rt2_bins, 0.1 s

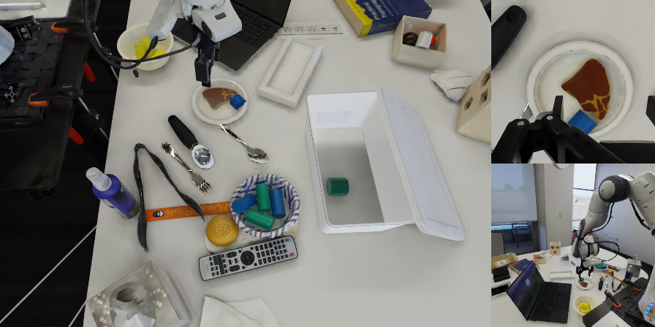R 484 5 94, -4 1 -100, 24 97 0, 82. Camera 537 -553 689, 3 45 -89, 100 -6 0

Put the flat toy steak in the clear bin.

0 128 127 128 128 128 128 17
